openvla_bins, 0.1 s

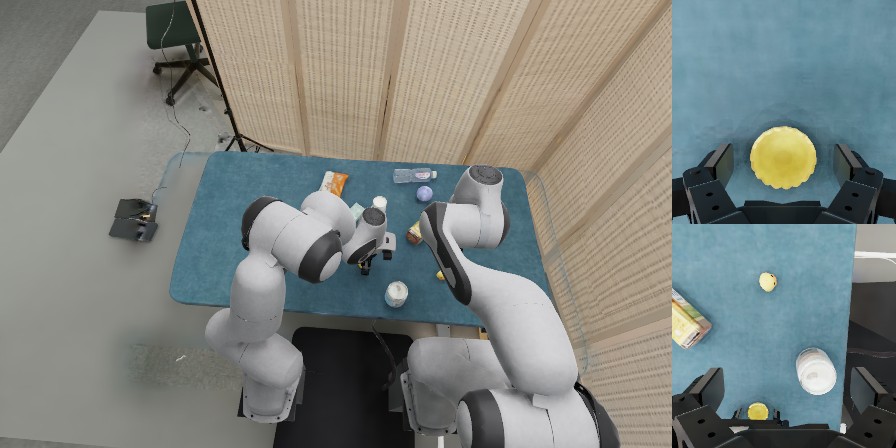R 319 59 1060, 0 51 86, -6 86 -51, 85. L 106 141 1348, -1 50 87, -8 86 -50, 70. Camera 1265, 1 -50 -87

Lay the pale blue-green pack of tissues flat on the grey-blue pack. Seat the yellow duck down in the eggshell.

130 131 134 128 128 128 255 128 125 124 128 128 128 210
